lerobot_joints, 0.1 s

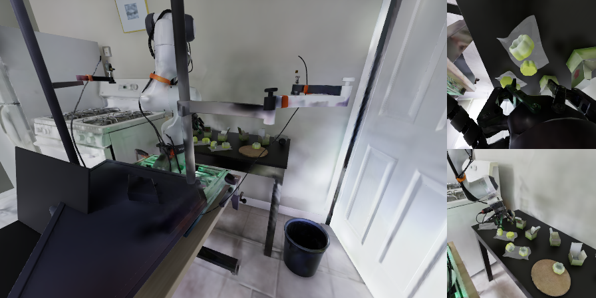R joints 28 13 -1 -139 -46 132 144, 430 100 85, 11 -54 -83, 99 17 1, 80. Camera -618 -512 446, 85 37 -38, 40 -92 0
{"j1.pos": 27.7, "j2.pos": 12.8, "j3.pos": -1.2, "j4.pos": -139.4, "j5.pos": -46.2, "j6.pos": 131.6, "j7.pos": 144.4, "grip.pos": 94}

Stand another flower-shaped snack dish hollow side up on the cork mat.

{"j1.pos": 28.6, "j2.pos": 13.2, "j3.pos": -1.5, "j4.pos": -138.9, "j5.pos": -44.9, "j6.pos": 130.3, "j7.pos": 143.7, "grip.pos": 94}
